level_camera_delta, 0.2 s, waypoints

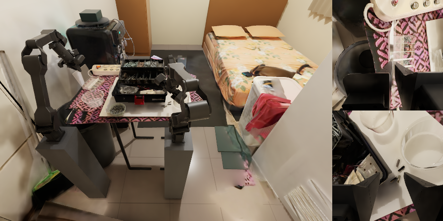R 17 549 687, -10 89 45, 74 37 -56, 42. L -572 535 917, 32 94 13, 93 -28 -24, 1. Camera 628, 0 70 71, 100 0 0

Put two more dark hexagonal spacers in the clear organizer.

R500502507504518509515 L500500500500500500499
